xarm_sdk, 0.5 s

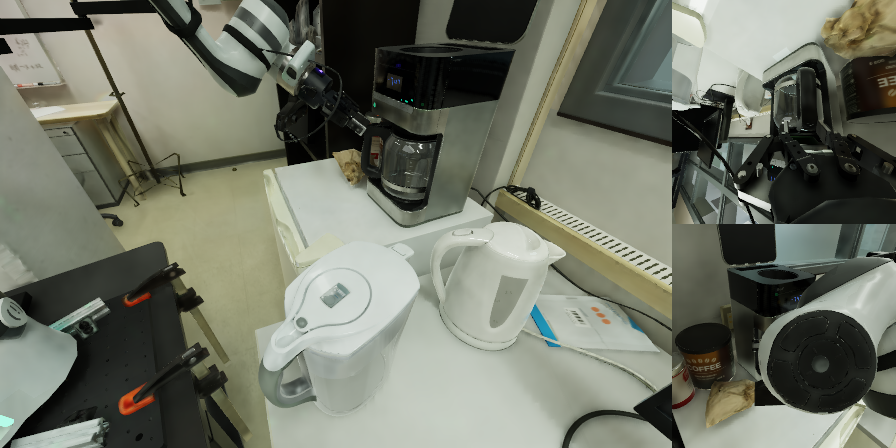R 690 151 200, 55 -62 -56, 74 67 -2, 51. Camera 294 -375 414, 41 68 -61, 85 -53 -2
arm.set_servo_cartesian([690.0, 151.2, 199.9, -178.1, 55.8, 133.7])
arm.set_gripper_position(497)

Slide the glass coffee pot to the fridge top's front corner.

arm.set_servo_cartesian([717.1, 132.2, 174.2, -179.2, 55.0, 133.4])
arm.set_gripper_position(498)
